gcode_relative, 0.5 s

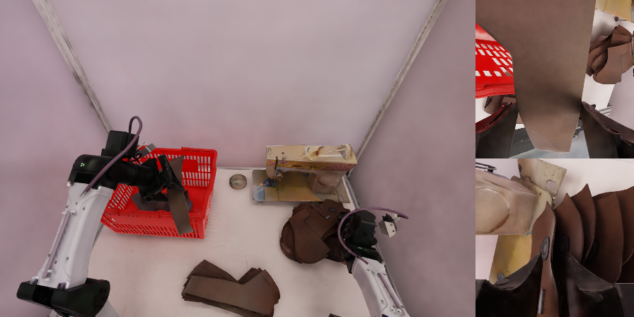R 345 -429 147, 74 -49 -46, -64 -31 -71, 21. L 346 166 335, 49 -42 -76, 15 -82 55, 62. Camera -68 -22 878, 71 -2 -71, -3 -100 0

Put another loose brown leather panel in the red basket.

T1 G91 G1 X-0.2 Y0.0 Z0.4 A-0.4 B0.1 C-0.2 S0.0
T2 G91 G1 X72.0 Y68.9 Z-29.5 A-5.1 B10.8 C26.5 S47.5
